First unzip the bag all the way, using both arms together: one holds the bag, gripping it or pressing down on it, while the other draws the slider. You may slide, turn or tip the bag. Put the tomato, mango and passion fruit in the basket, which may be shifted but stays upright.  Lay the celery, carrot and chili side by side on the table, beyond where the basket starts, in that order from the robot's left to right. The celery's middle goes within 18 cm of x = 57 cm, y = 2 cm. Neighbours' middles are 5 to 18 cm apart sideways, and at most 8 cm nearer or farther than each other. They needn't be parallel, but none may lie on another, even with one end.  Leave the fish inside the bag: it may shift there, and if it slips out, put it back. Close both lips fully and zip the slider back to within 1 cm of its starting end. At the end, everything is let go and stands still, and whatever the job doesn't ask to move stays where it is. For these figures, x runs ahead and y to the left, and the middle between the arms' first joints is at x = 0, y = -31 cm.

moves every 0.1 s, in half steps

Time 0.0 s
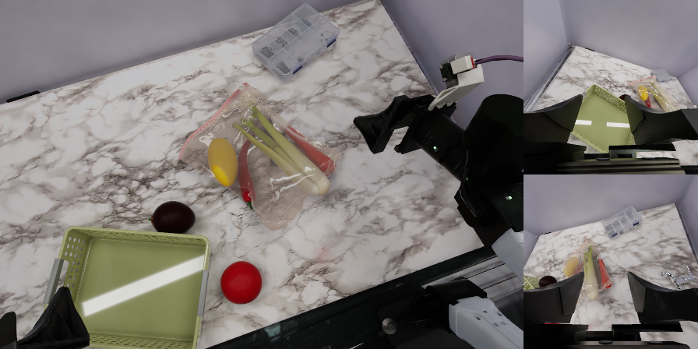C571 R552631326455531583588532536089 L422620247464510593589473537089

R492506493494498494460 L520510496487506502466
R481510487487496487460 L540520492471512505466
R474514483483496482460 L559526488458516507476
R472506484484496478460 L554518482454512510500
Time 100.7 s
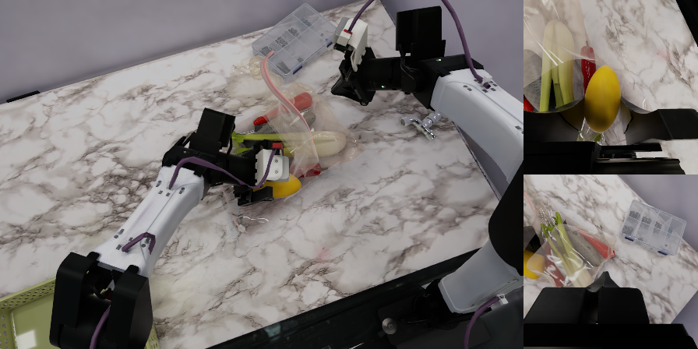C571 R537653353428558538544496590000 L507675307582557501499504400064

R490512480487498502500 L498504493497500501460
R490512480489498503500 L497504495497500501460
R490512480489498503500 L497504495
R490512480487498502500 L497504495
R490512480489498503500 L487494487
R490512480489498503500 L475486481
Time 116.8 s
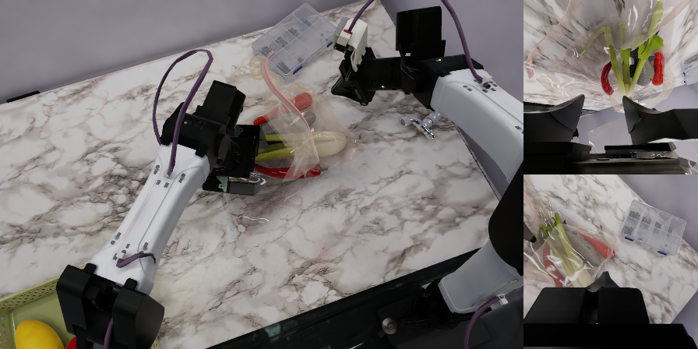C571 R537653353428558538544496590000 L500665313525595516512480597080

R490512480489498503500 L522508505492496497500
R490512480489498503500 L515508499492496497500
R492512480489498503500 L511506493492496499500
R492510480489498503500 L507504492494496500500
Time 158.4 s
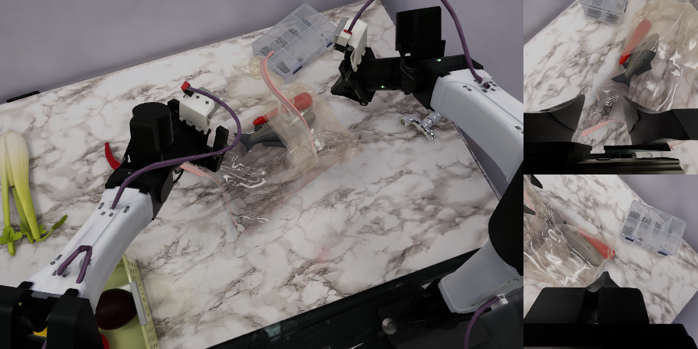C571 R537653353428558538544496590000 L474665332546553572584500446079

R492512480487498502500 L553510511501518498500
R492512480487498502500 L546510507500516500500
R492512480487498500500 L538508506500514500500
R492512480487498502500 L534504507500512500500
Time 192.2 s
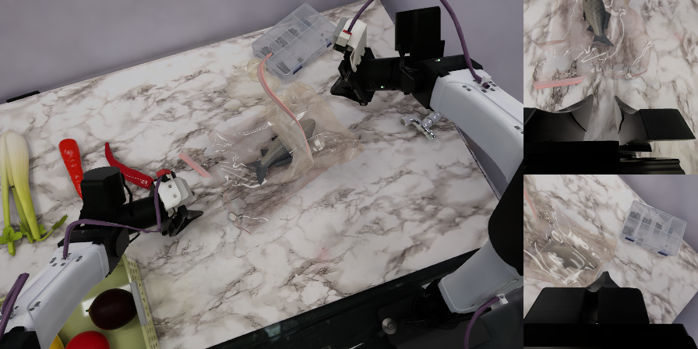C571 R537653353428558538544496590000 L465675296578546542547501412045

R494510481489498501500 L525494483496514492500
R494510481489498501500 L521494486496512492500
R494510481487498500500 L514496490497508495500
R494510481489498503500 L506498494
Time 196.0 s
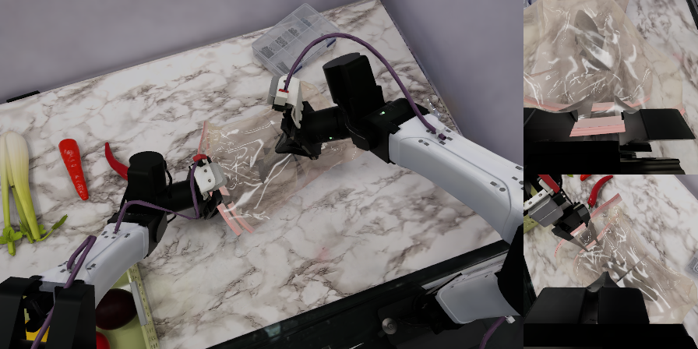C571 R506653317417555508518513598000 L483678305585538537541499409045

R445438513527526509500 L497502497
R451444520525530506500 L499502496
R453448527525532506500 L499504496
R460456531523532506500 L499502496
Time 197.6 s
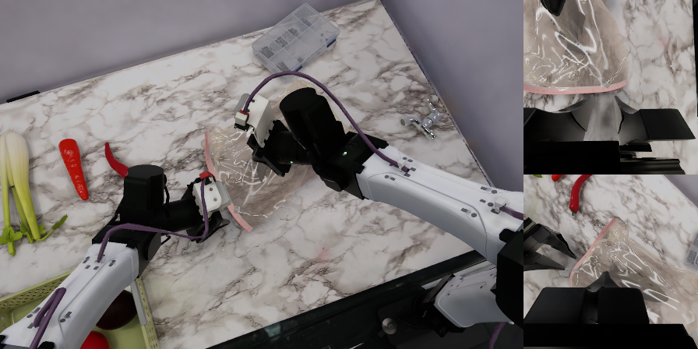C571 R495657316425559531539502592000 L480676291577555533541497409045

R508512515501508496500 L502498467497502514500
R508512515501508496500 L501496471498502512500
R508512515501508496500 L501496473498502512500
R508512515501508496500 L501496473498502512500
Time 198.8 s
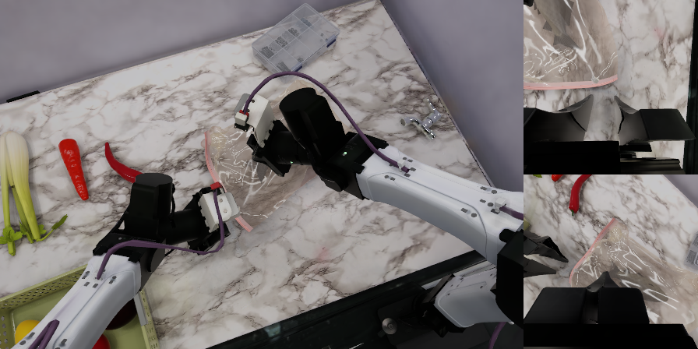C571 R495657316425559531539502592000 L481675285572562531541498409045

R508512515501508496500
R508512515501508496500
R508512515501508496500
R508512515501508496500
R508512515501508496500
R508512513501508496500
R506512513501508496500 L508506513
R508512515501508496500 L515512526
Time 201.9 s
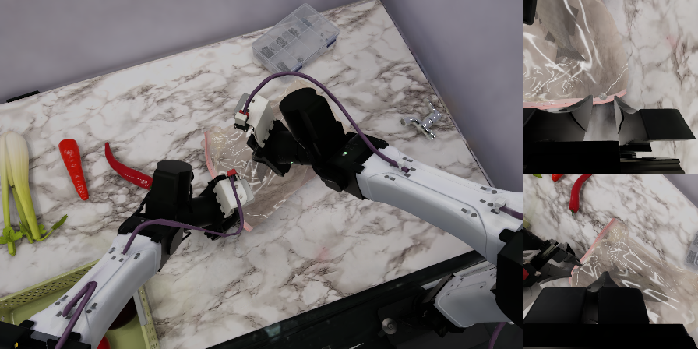C571 R495657316425559531539502592000 L487679293572562531541499409045

R508514515501508496500 L498502499498500499460
R508516515501508496500 L498502499498500499460
R508516515501508496500 L498502499500500500468
R508516515501508496500 L498500499500500500484
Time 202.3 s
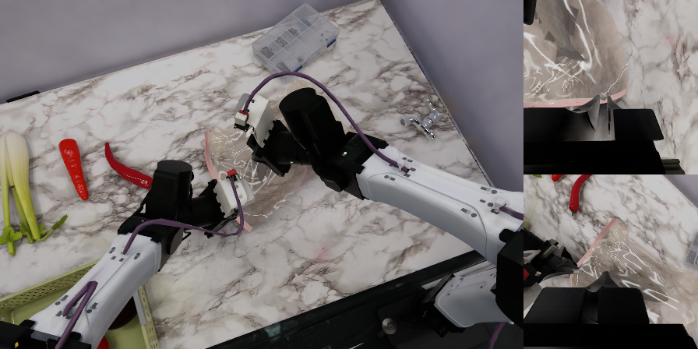C571 R495657316425559531539502592000 L487679293572562531541499409017

R508514515501508496500 L492494516500500500484
R508514515501508496500 L485486533498500499484
R508516513501508496500 L477478549500498500490
R509516511499508497500 L476476553
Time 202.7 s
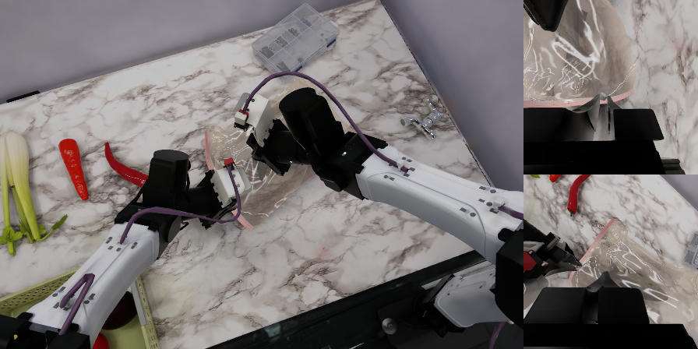C571 R495657317426559532540501592000 L485677298571563532542499409017

R508516509499506497500 L475476549
R508514509499506497500 L475476549498500499490
R506514506499506497500 L475476549
R506516506497506497500 L477476549
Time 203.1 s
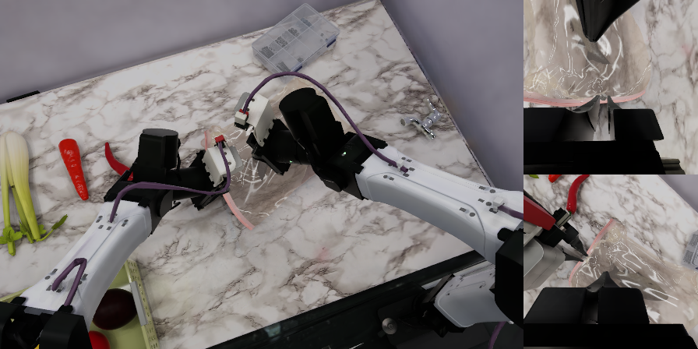C571 R495657317426558533541501591000 L481673307570563533544499410017

R507514504497506497500 L478476547499500497490
R509514505497506497500 L479476546
R509514505497506497500 L479476544
R509516505497506497500 L480474546499502496490
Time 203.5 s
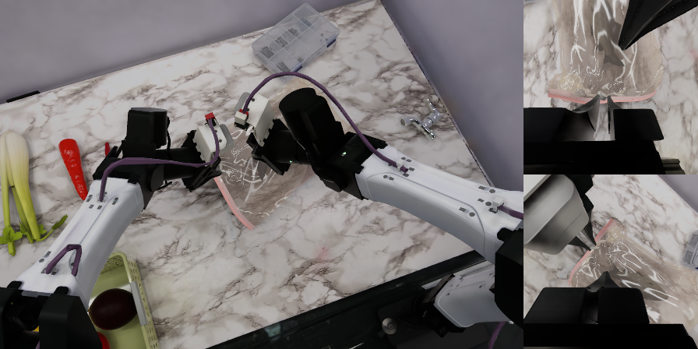C571 R495657317426558533541500591000 L477670316569564534545499411017

R509514505497506497500 L480474546
R509514505497506497500 L482474547499502496490
R509514505497506497500 L483476545
R509514505497506497500 L486478537
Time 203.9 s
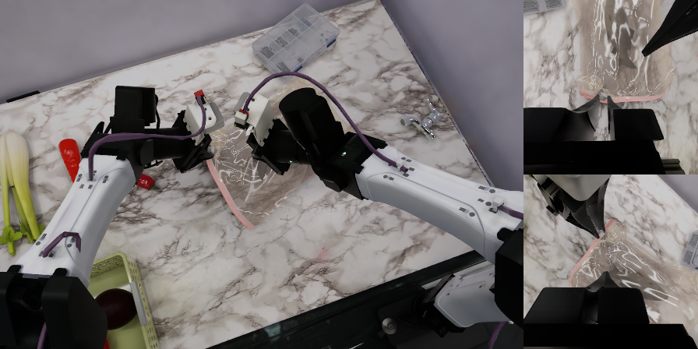C571 R495657317426558533541500591000 L473666323569563535546499411017

R509514505497506497500 L488482530499500496490
R509516505497506497500 L495488515
R509514505497506497500 L498490512
R509514505497506497500 L498490512
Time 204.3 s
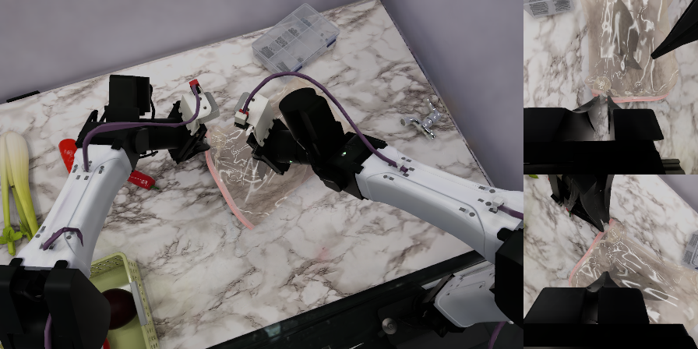C571 R495657317426558533541500591000 L471665328569564536547499412017

R509516505497506497500 L497488516
R509516505497506497500 L497488514
R509516505497506497500 L497488514
R508514503497504497500 L497488514
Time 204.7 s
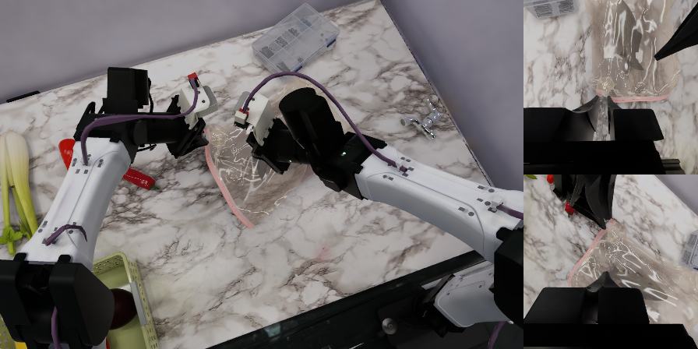C571 R495657318426558534541500591000 L470664330568564535546499411017

R508516501495504496500 L498488512
R509516499495504496500 L500488506
R509514497495502496500 L501488504
R508512496494502498500 L499488502
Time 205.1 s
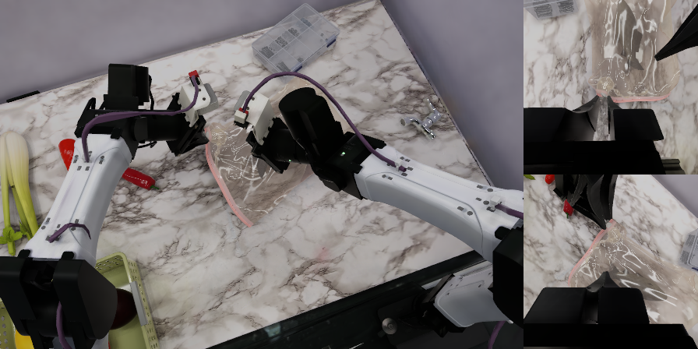C571 R495657318426558535542499591000 L470664331568564534546499411017

R508512496494502498500 L499486502
R506512496494502498500 L499486502
R506512496494502498500 L501488503
R506512496494502498500 L501488503
R506512496494502498500 L501488503
R506512496494502498500 L501488503
R506512496494502498500 L501488503
R508514494494502498500 L502488501
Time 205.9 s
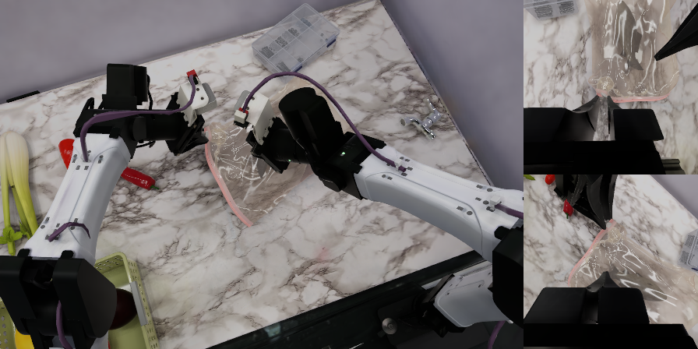C571 R495657319426557535542499591000 L470664331569563534545498411017

R506512494494502498500 L502488501
R506512494494502498500 L502488501
R506512494495502496500 L502488501
R506514494495500496500 L502488501503500499540
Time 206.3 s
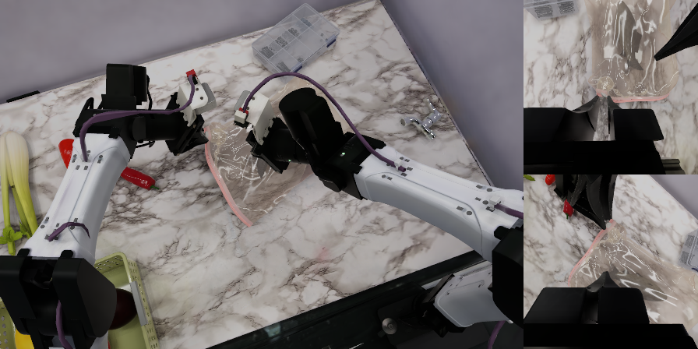C571 R495657319426557535542499591000 L470664331570563534546497411018

R506514494495500496500 L504490501503500499540
R508512494495502496500 L502490501502500501540
R506512494495502496500 L497502497502500507507
R506512494495502496500 L494508494499500508500
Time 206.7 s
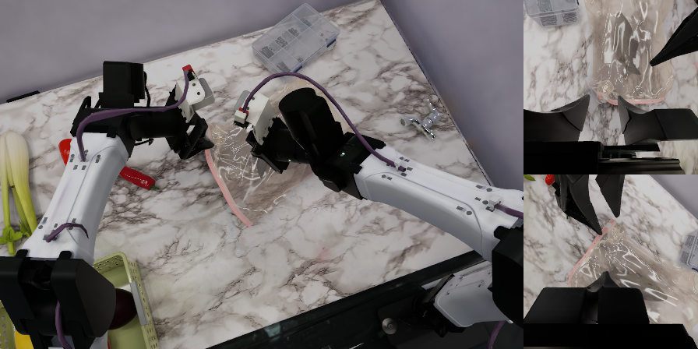C571 R495657319426557535542499591000 L471661332573560535546496411059

R508512494495502496500 L494510494499500508500
R508512494495502496500 L494508494499500508500
R508512494495502496500 L494510494499500508500
R508512494495502496500 L479496487499500508500
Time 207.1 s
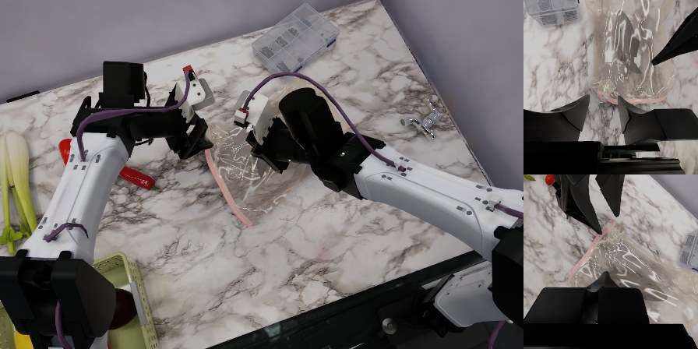C571 R495657319426557535542499591000 L471662332571561535546497411059

R508512494495502496500 L463480477498500506500
R508512494495502496500 L453464465
R508512496495502496500 L442456458
R509504497495502496500 L443456443
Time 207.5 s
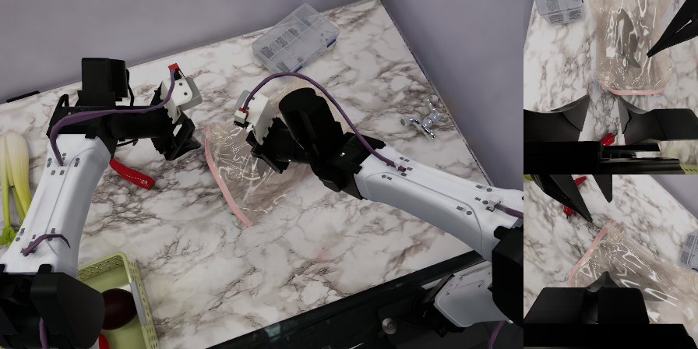C571 R495657319426557535542499591000 L464655329569562537547501412059

R508494496495502496500 L454458430
R508488494495502496500 L470470431492502497500
R511472493493502496500 L478472427493498496500
R515456494493504496500 L481474424493492496500
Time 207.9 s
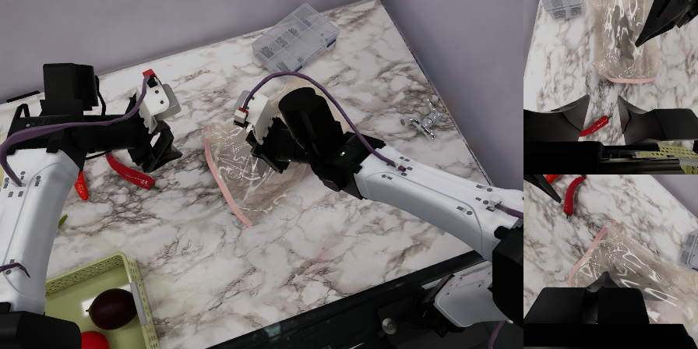C571 R495657318426558534542499591000 L458647319568563538548501412059

R515448494495504496500 L483482431493490496500
R531428496496508499500 L480476439497480497500
R547404497499512502500 L480478445497470497500
R546400501503514505500 L482494454494470498500
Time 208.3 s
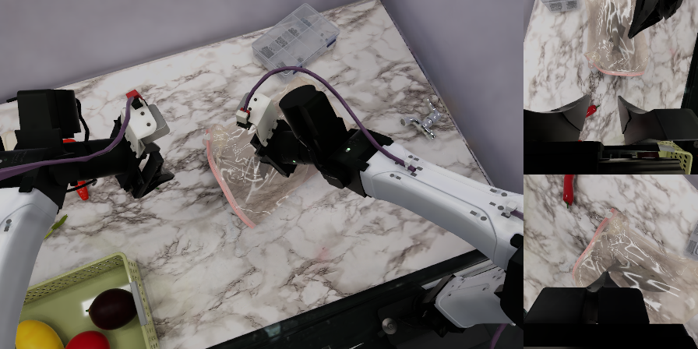C571 R499657315431565531543503590000 L456643308566564540553500415059

R558390511508518507500 L480494464496466499500
R560378522515522513500 L480498472496466501500
R567368526518524516500 L478506463494462500500
R543372529523520520500 L482508477494470500500
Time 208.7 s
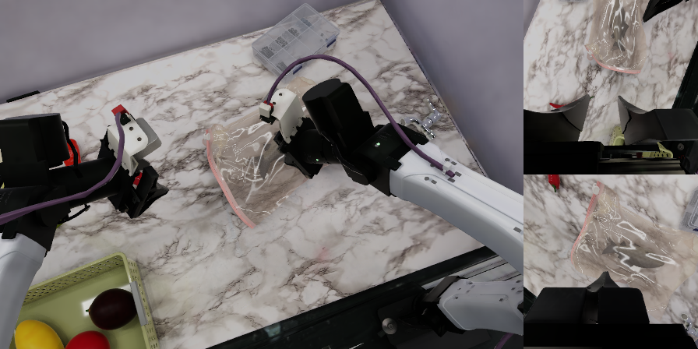C571 R513653313440573534553504585000 L454639299558565550565500424059

R544376527523520520500 L484504478494468500500
R547384522523520518500 L484504478496468501500
R559384524522522518500 L484510465492464499500
R551386525523520518500 L486508472494470500500
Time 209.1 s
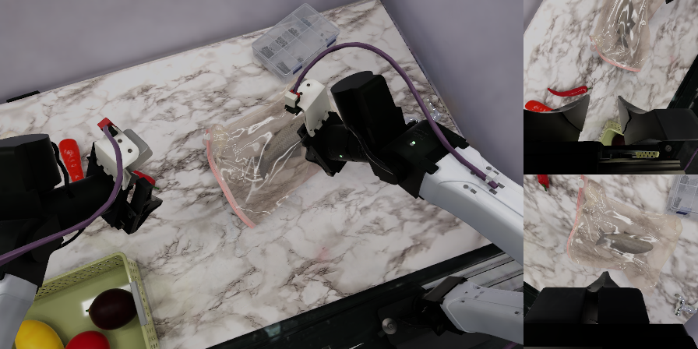C571 R523647313445574539561504579000 L451637293549566556575500434059

R541390524525516519500 L490502480496472499500
R532398523523514518500 L494508487496476499500
R528398524525512519500 L496518486492478497500
R525396527527512520500 L497516489494482498500
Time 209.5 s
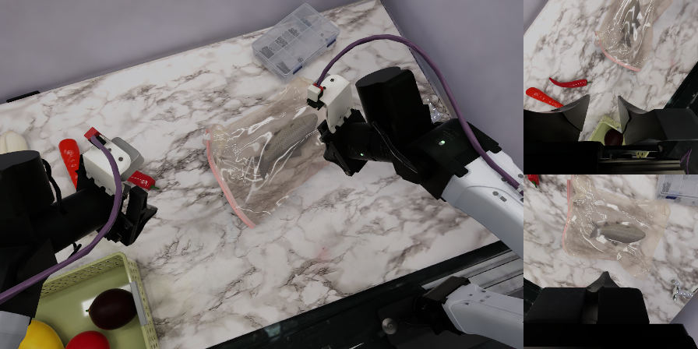C571 R530645312449576541566504575000 L450635288543566561582500442059

R516396528529510520500 L498516493494484498500
R509396530531508521500 L499516496494486498500
R504398531531506521500 L499516497494488498500
R504398533531506521500 L501518498494488498500
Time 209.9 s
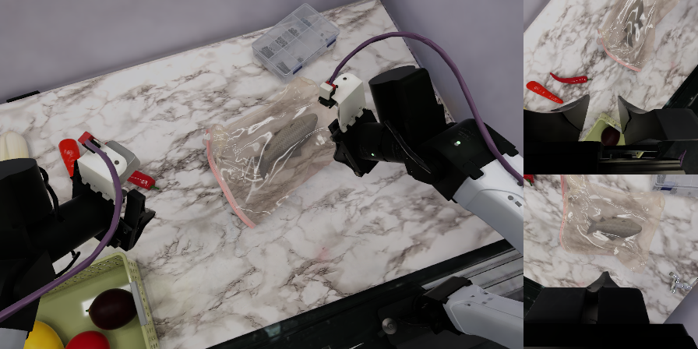C571 R534644311452577541569505572000 L449634287540566563584500446059

R504396533533506521500 L499520496494488500500
R501394534533506521500 L501520496494490500500
R497392535535504522500 L501520498494492498500
R491394535535502522500 L501522503494494498500
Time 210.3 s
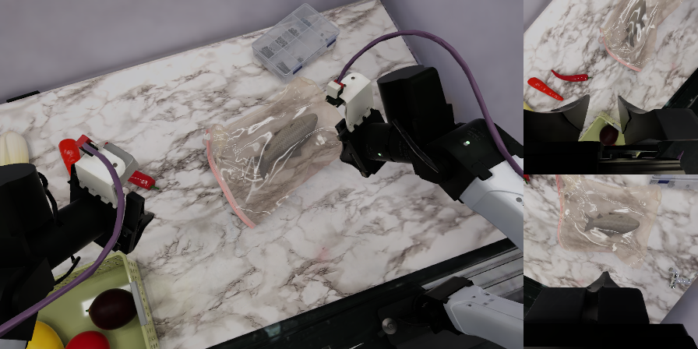C571 R537644311453578542571505570000 L449633285538567564586501449059

R486396535535502522500 L501524503494494498500
R484396537537502523500 L503524505494494498500
R483394539537502523500 L503524505494496498500
R482394541537500523500 L502518507
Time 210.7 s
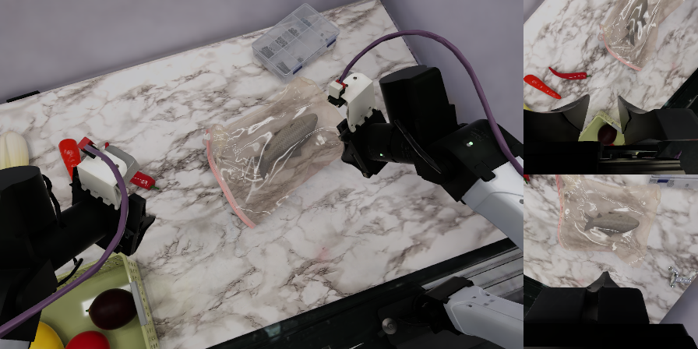C571 R537643311453578542571505570000 L449635285537568564587500450059

R483400539535500522500 L501512509
R482422534530500518500 L501510509
R482454523519498513500 L500512506
R485482514510498508500 L501510503
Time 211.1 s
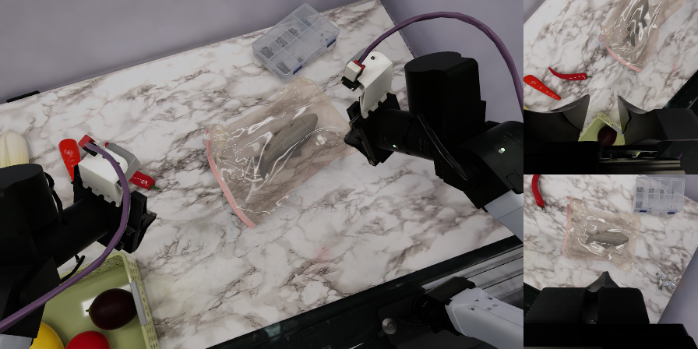C571 R536631315448567553572500570000 L449636286537568564587499451059

R489496509 L500506500
R492500506
R495504503
R498508499
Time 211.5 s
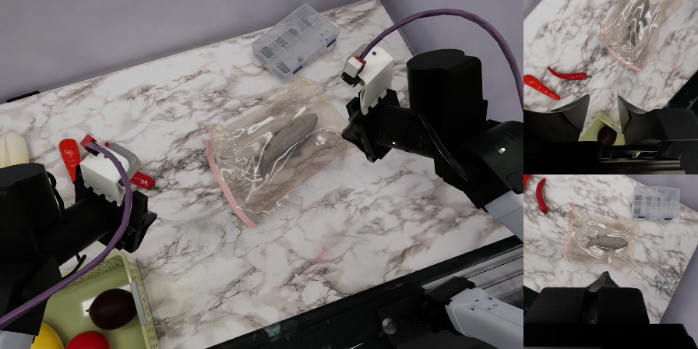C571 R535630316446564555571500570000 L449636286537568564587499451059

R499510497
R499510497
R499510497
R501508498
R503508499
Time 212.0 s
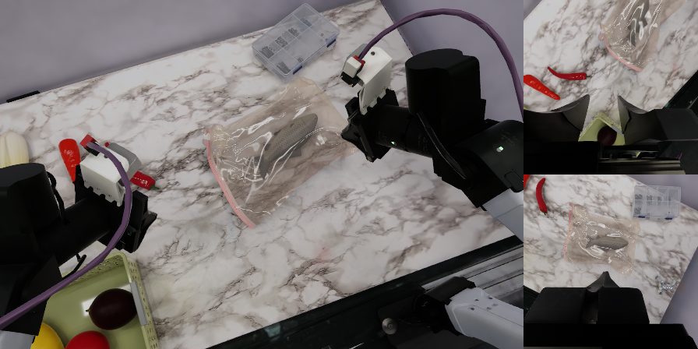C571 R535630316446565554571500570000 L449636286537568564587499451059

R503506499
R501504496
R501504496
R501504498
